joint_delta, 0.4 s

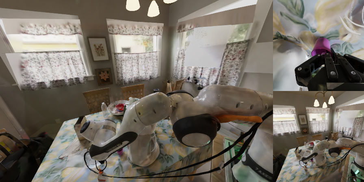R joints 34 74 -11 -52 -11 110 117, 662 260 38, -5 -43 -90, 99 13 -11, 8. Camera 228 478 663, 63 -69 -36, -75 -66 -7

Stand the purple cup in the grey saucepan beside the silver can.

R502451496460499481492492
